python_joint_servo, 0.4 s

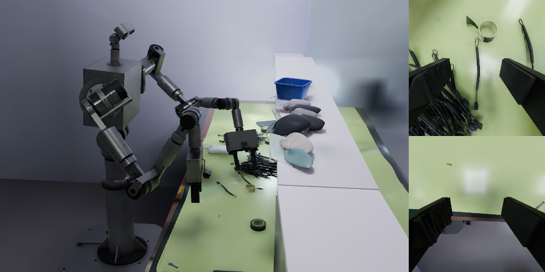R joints 131 -73 -54 -107 12 147 -8, 349 -441 133, 3 0 -100, 2 -100 0, 72. L joints 16 108 -71 -45 -28 72 12, 526 -38 65, 21 -46 -86, -90 -44 1, 72. Camera 509 -1779 844, -9 93 -34, 100 10 0
right.servo_j([2.289, -1.281, -0.951, -1.869, 0.208, 2.566, -0.136])
right.gripper.move(0.072)
left.servo_j([0.279, 1.888, -1.242, -0.779, -0.490, 1.257, 0.201])
left.gripper.move(0.072)

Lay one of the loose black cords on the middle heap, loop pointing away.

right.servo_j([2.294, -1.277, -0.950, -1.862, 0.209, 2.564, -0.138])
left.servo_j([0.273, 1.899, -1.237, -0.732, -0.485, 1.228, 0.216])
left.gripper.move(0.031)
